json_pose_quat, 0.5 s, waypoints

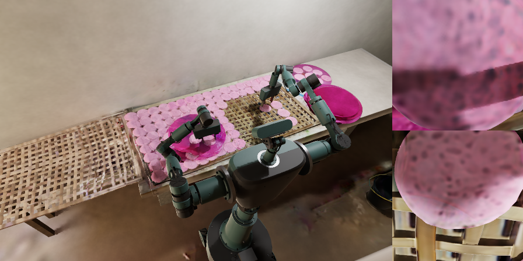R 559 -426 72, 0 0 -100, 18 -98 0, 79. L 374 100 105, 4 -21 -98, -16 -97 20, 66. Camera -396 481 1182, 61 -23 -76, -36 -93 0
{"right": {"position": [0.559, -0.426, 0.072], "rotation": [0.001, -0.996, -0.089, 0.000], "gripper": 0.079}, "left": {"position": [0.374, 0.100, 0.105], "rotation": [0.102, 0.991, -0.078, 0.026], "gripper": 0.066}}

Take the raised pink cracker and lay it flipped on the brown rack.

{"right": {"position": [0.558, -0.427, 0.071], "rotation": [0.003, -0.996, -0.086, 0.002], "gripper": 0.080}, "left": {"position": [0.395, -0.017, 0.171], "rotation": [0.321, 0.934, 0.061, -0.146], "gripper": 0.064}}
